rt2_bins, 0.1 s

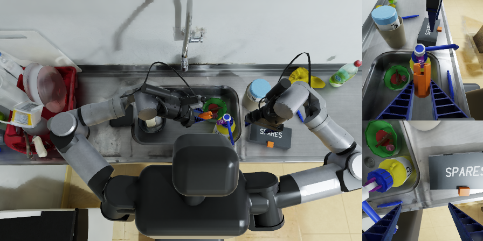R 281 -288 263, 4 12 -99, -27 -95 -13, 85. L 321 -64 304, 2 -81 -59, -100 -2 0, 28. Camera -18 29 1218, 33 0 -94, -1 -100 0

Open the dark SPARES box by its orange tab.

0 125 121 123 128 129 128 44 128 128 128 128 128 128 255
